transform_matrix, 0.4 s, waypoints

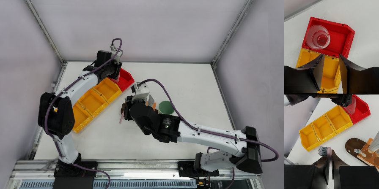R 219 60 279, 82 50 -29, 40 -85 -33, 5. L 498 139 172, 75 -25 -61, -40 -91 -11, 32. Camera -115 3 862, 55 -3 -83, -1 -100 3
right matrix: 0.415 0.400 0.817 0.219 -0.157 -0.853 0.497 0.060 0.896 -0.335 -0.291 0.279; gripper: 0.005
left matrix: 0.529 -0.398 0.750 0.498 -0.327 -0.911 -0.252 0.139 0.783 -0.112 -0.612 0.172; gripper: 0.032

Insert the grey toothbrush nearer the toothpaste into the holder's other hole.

right matrix: 0.278 0.236 0.931 0.215 -0.082 -0.960 0.268 0.016 0.957 -0.150 -0.248 0.289; gripper: 0.000
left matrix: 0.618 -0.380 0.688 0.538 -0.339 -0.919 -0.202 0.140 0.709 -0.108 -0.697 0.144
